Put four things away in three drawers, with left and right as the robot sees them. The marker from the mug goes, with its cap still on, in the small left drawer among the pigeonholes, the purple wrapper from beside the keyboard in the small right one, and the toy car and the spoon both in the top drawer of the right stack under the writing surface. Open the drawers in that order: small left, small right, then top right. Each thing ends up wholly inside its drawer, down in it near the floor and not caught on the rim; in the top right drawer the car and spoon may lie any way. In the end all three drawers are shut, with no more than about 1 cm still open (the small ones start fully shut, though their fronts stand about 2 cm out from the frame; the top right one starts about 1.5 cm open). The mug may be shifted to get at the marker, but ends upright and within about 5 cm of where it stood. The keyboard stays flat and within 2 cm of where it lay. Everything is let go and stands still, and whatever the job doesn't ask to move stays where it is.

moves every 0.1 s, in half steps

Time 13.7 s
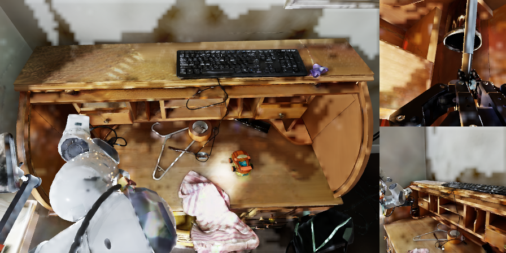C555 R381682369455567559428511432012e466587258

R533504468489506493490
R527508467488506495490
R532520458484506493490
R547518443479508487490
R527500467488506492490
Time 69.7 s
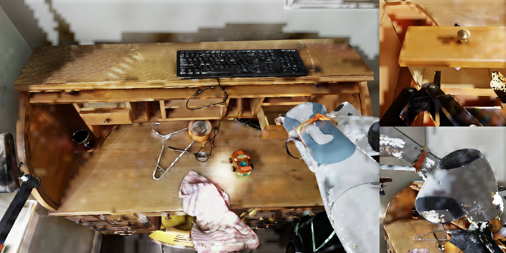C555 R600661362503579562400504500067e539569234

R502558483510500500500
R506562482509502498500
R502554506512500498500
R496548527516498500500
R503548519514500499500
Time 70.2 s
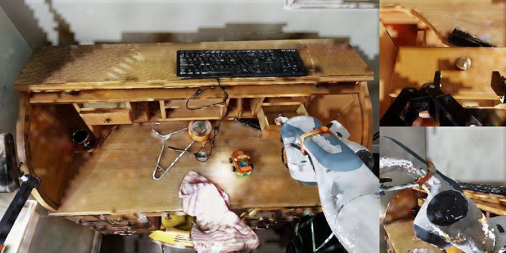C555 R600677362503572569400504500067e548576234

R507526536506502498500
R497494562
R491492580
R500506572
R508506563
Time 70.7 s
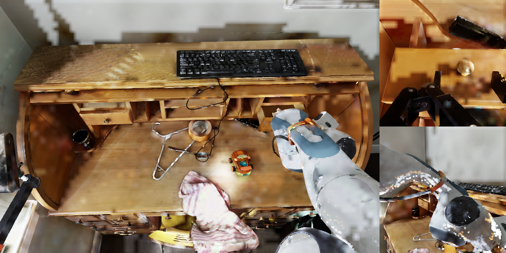C555 R600678377504571571400505501067e548584243

R504500559
R500500544
R501502536
R503502529
R503500529
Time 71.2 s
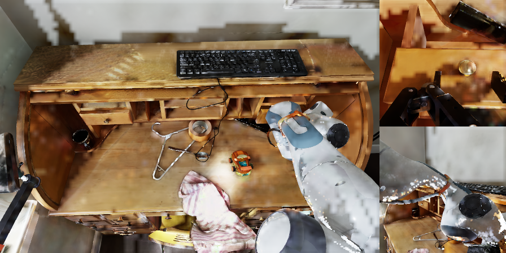C555 R600678387504571571400505501067e546590250

R502500524
R501500520
R501500517
R501500517
R501500517
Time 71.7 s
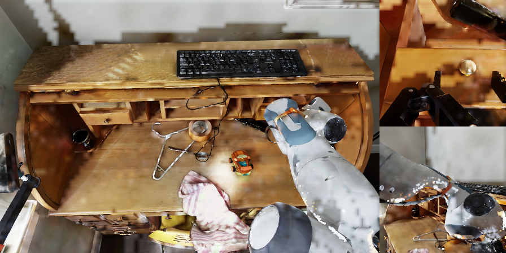C555 R599678391504571571400505501067e545592253

R501502517
R502502512
R500500500
R500500500
hold
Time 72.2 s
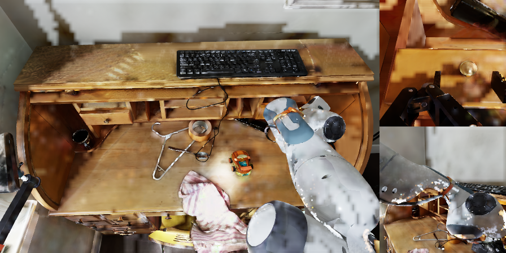C555 R600678392504571570400505501068e545593254

hold
hold
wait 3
R499506470494500499493
R496512441489498499493
R495514421486498499494
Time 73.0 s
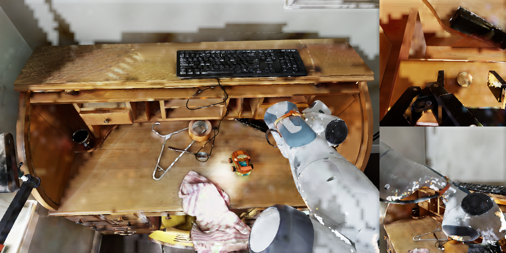C555 R599680384504574567400506500060e544589251

R495506450492498499500
R493510454492498499500
R492512444489498499500
R494514424486498499500
R496506449492498499500
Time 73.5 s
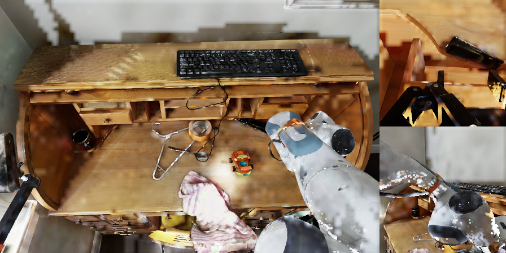C555 R598682369504580560400507498060e542580245

R495510453493498501500
R495514444490496500500
R494512424489496499500
R498502450492498499500
R495508453493498501500
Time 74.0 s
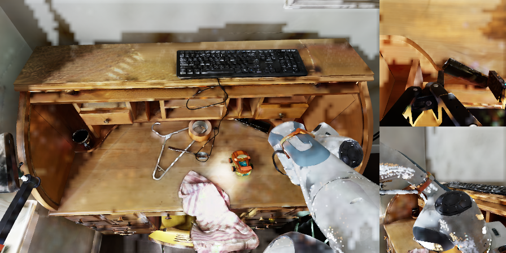C555 R597685355503584554400507495060e540573239

R495512444493496501500
R499514423490496500500
R496504451493498501500
R494504458496496501500
R497510446494496499500
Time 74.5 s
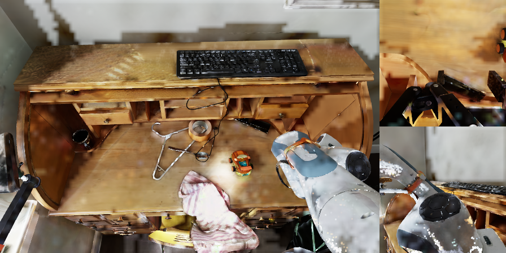C555 R596688341502588548401507491060e538569234

R499514423491496502500
R495504453494496502500
R494504458496496501500
R498510444494496499500
R497512424493496501500
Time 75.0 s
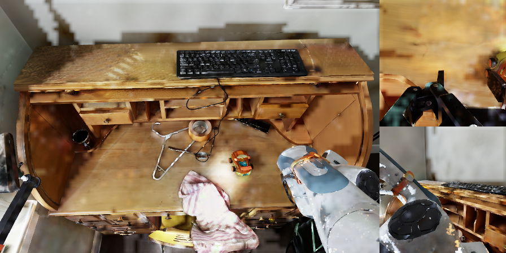C555 R596691325500591542401506487060e536564228

R497502453
R495510460497498503500
R496522449494496502500
R498528429491496502500
R500512456
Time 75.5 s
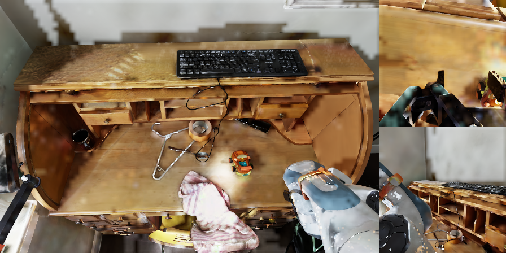C555 R595695310498593537401504485060e535562224

R497524468
R498544466500502503500
R502560452498502504500
R504536473
R501536489501502502500
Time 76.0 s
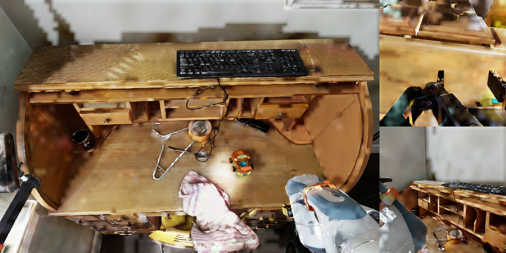C555 R595705301496593536401501485060e540564223

R500552490501504502500
R502576480501506504500
R507548489
R506540498504504502500
R502550499503504503500
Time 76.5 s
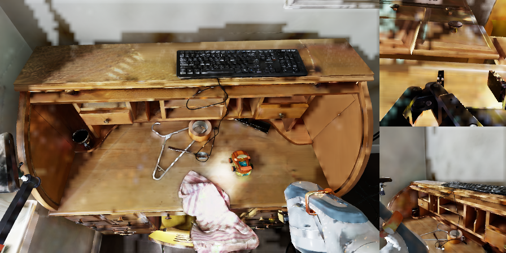C555 R594719298495593537401498489060e548571224

R502578490503506503500
R507552496
R506542498504504502500
R500550497503504503500
R504576492503506503500
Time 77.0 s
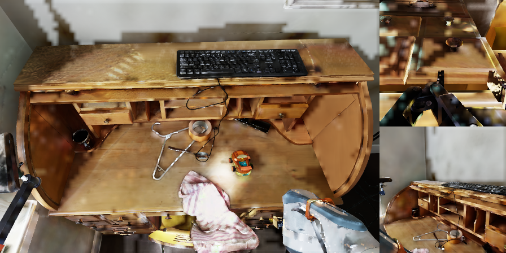C555 R594732296494592538400496493060e559581224

R506554495
R505544503504504502500
R502546506
R503564503503504503500
R504540502
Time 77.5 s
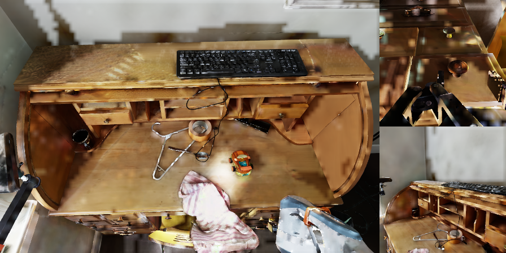C555 R594749294493591540400494497060e569596222

R506518513
R501518517
R498532517
R502526509
R504516507
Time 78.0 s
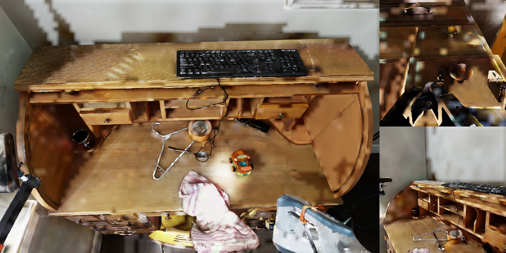C555 R594754297493591541400494497060e571602224

R502512509
R500516510
R502518509
R504516507
R502516509
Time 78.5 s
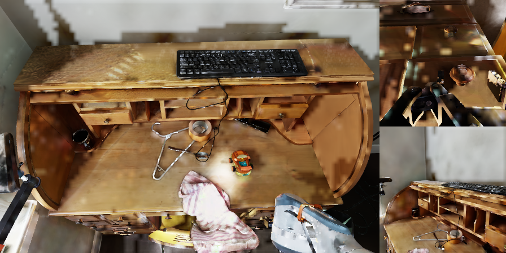C555 R594756299493591541400494496060e571604225

R502512506
R503506503
R503502500
hold
hold
hold
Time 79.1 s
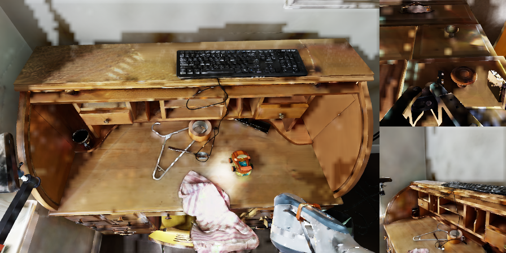C555 R594758300493591541400494497060e572606226

hold
hold
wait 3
R500500500500500500460
R500500500500500500460
R500500500500500500460
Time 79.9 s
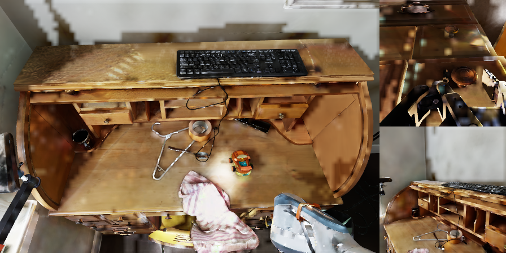C555 R594758300493591540400494497043e571606226

R500500500500500500460
R500500500500500500463
R497500500498500501467
R497500500498500501467
R497500500500500500467
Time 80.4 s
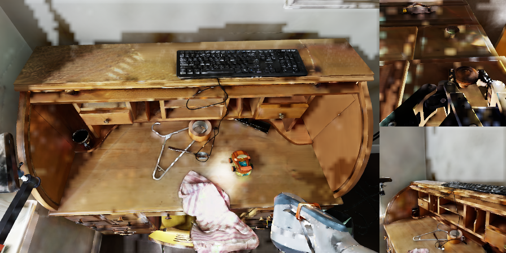C555 R595758300493591540400494497034e571606227

hold
hold
hold
hold
R499502470
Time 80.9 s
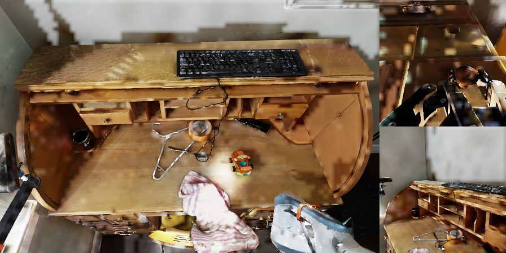C555 R595758300493591540400494497034e572606226

R500504440497500497490
R501504442
R501504439496500495490
R501504439496500495490
R502504431495498497490
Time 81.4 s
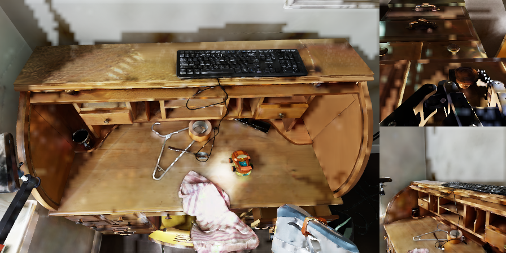C555 R595758286496592539400497498034e574605217

R500502422496498498490
R500502425495498497490
R501502432496500495490
R501502429496500495490
R501502426496500495490
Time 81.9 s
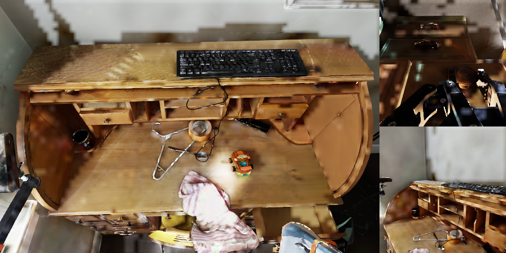C555 R596758269498593536400499498034e576603205

R501502432496498495490
R501502429495498497490
R501502432495498497490
R501502432495498497490
R500502456
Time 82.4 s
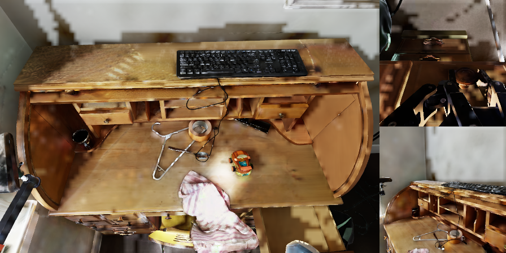C555 R596758253501594533400502497034e575601195

R499502464497500497490
R499502467
R499502462
R499502464
R499502470497498500490
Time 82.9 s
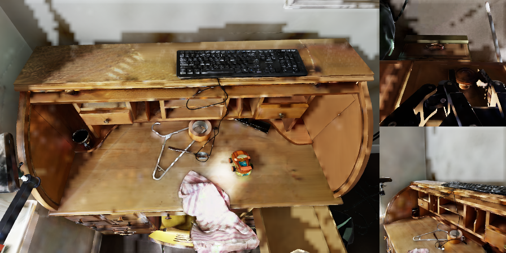C555 R597758247502595532400503497034e575601190

R498502476
R499502477496498498490
R498502476
R500502474
R499502477
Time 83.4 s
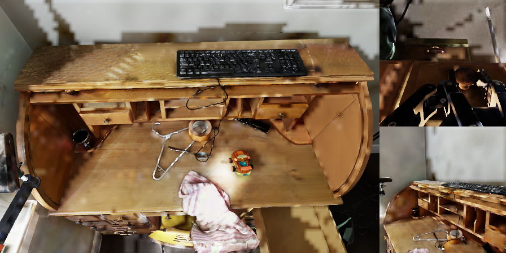C555 R597758244503595531400504497034e575600189

R499502483
R498502488
R498502491
R498502491
R498502491
R498502491
R499502493
R498502494
R498502494
R498502494
R498502494
R498502494
R498502494
R498502494499500498540
R498502494499500498540
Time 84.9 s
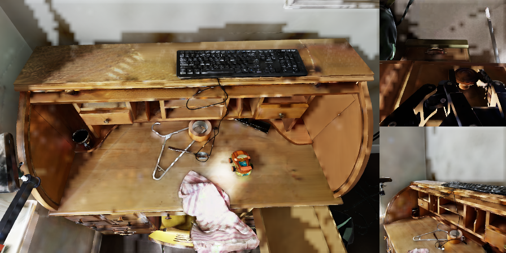C555 R596758243503595531400504497038e575600188

R498502494499500498540
R506500495500500500540
R510498500502500499538
R506498501500500500529
R501498502500500500520
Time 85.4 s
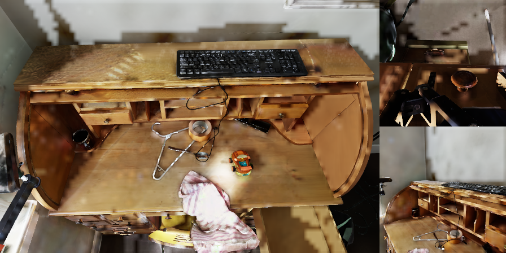C555 R596758242503595531400504497083e574600188

R501500502500500500511
hold
hold
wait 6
R501454494
R500406487497502500500
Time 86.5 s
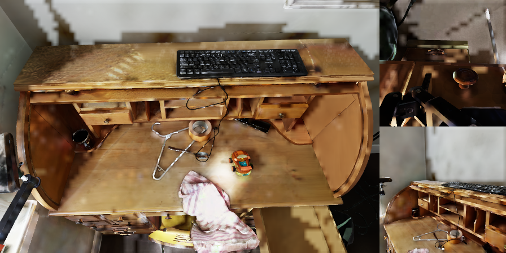C555 R597753241503595530400505497089e572596190

R495374507494508502500
R489384530491510505500
R490400550491510505500
R492400543488512505500
R488402541488510505500
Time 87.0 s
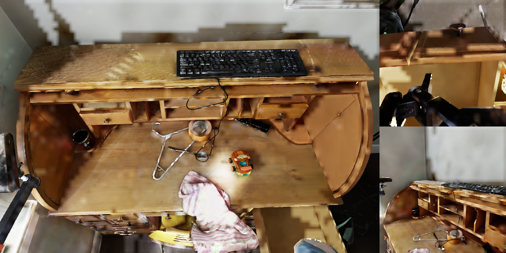C555 R596724250503597523400502506089e549567207

R483406555488508505500
R475428573490504503500
R472442575490502503500
R473468571493500501500
R477482563494496499500
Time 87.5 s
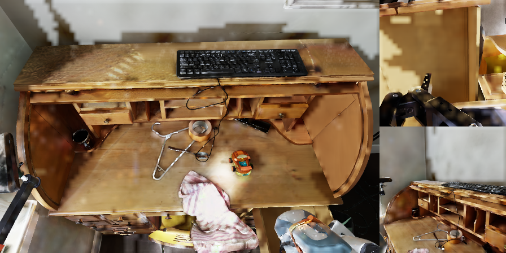C555 R590708268501599516400500507089e529557217

R479492556494496499500
R487494537
R485492541497498500500
R483496548496496501500
R474494569496496501500
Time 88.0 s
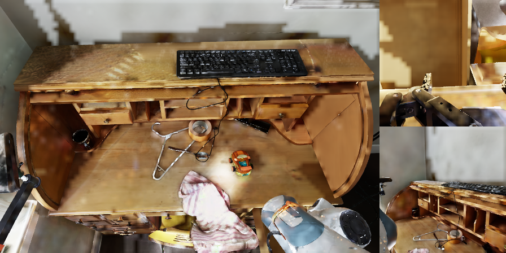C555 R584706284501599513400500503089e527558222

R485496544
R490496535497498500500
R484494547496496498500
R473492571496494501500
R483498542
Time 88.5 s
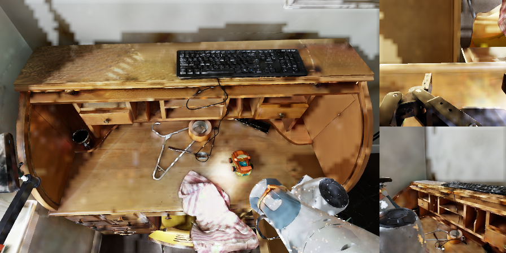C555 R579704297500599511400500499089e526559227

R492498535497498500500
R484496550496496498500
R469492572496496498500
R485496544
R492498535497498500500
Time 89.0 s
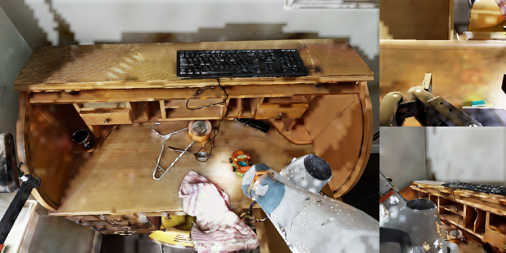C555 R574703310500600509400501496089e526562232

R484496547496496501500
R473492571496494501500
R483496545
R489498537497498500500
R484496550496496498500
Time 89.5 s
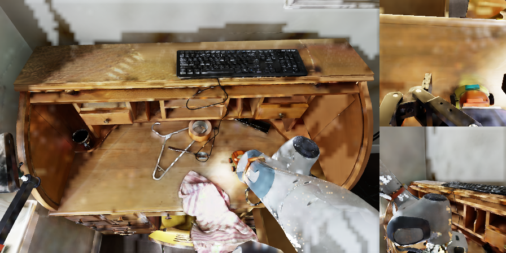C555 R570702323499600506400500492089e527565238

R473494571496494498500
R485498544
R492508538497498500500
R486512548497496500500
R475516567496496501500
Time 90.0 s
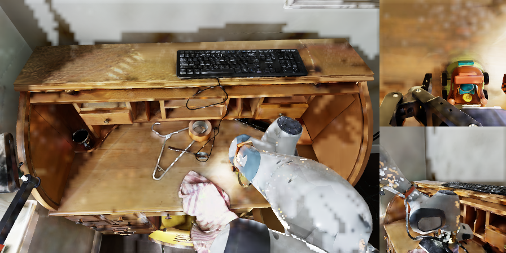C555 R565702336500600504401500488089e527570245

R485510544497498500500
R496510529496498498500
R493512526
R487516531497498500500
R494512524
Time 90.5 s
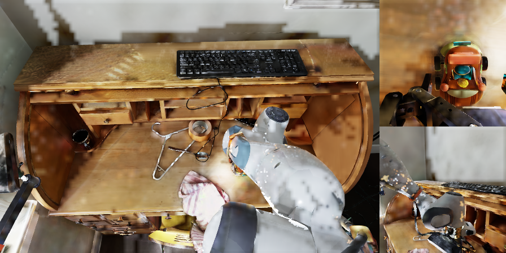C555 R561706347499600502401500485089e527577252

R499506514499498498500
R496506514
R496508514
R497506513497498500500
R499506511
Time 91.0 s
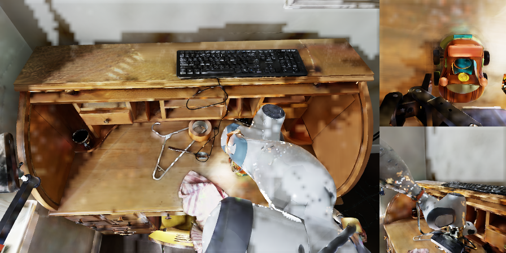C555 R560708350500600501401500483089e527579255

R496506514
R498504507
hold
hold
hold
hold
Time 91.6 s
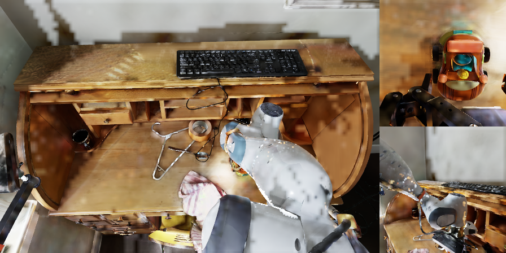C555 R559709351500600500401500483089e527581256

R500518497
R497534497
R498532501
R501524504
R503518503
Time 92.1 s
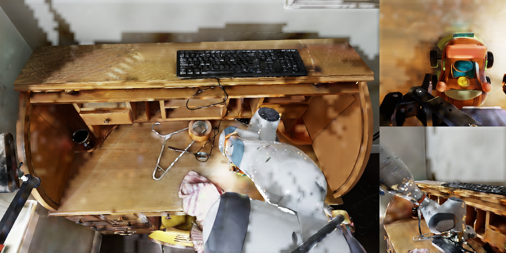C555 R559715351500600500401500483089e528583258

R501524502
R500518503
R501510504
R503510503
R501518502
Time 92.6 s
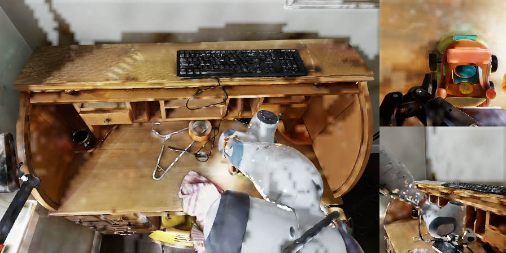C555 R559719351500600500401499483089e528585259

R501518502
R500516503
R503510503
R503506503
R503500503
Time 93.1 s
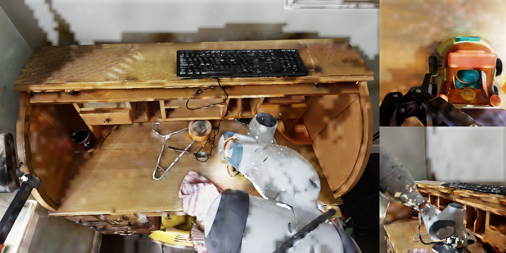C555 R559721351500600500401500483089e529587260

R500500503
hold
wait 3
R500500500500498500460
R500500500500498500460
R500500500500500500460
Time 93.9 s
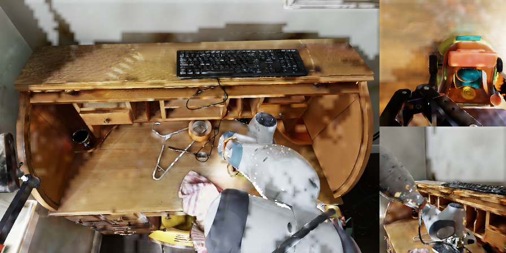C555 R559721351500600500401500483074e529587260

R500500500500500500460
R500500500500500500460
R500500500500500500460
R500500500500500500460
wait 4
R502462496
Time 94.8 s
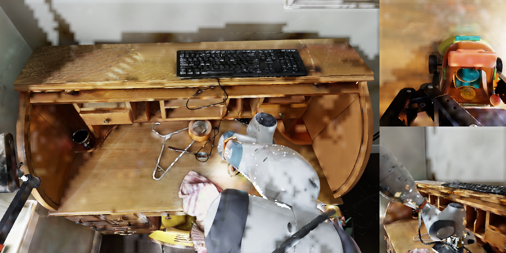C555 R559721351500600500401500483070e529586259

R505426491
R516422466
R523450447
R525482448501502502490
R526488453501504502490
